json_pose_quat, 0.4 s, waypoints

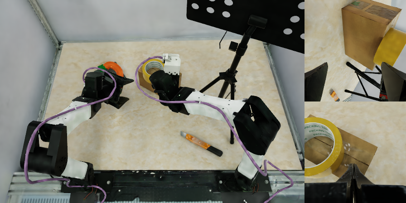R 394 -29 159, 93 -9 -36, -9 -100 2, 0. L 365 153 118, 68 -44 -58, 51 -29 81, 86. Camera -158 16 950, 48 3 -87, 0 -100 -3
{"right": {"position": [0.394, -0.029, 0.159], "rotation": [0.031, 0.825, -0.031, 0.563], "gripper": 0.000}, "left": {"position": [0.365, 0.153, 0.118], "rotation": [0.404, 0.774, 0.439, 0.212], "gripper": 0.086}}

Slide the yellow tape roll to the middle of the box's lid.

{"right": {"position": [0.398, -0.029, 0.133], "rotation": [0.024, 0.829, -0.010, 0.558]}, "left": {"position": [0.364, 0.117, 0.106], "rotation": [0.397, 0.773, 0.448, 0.211]}}
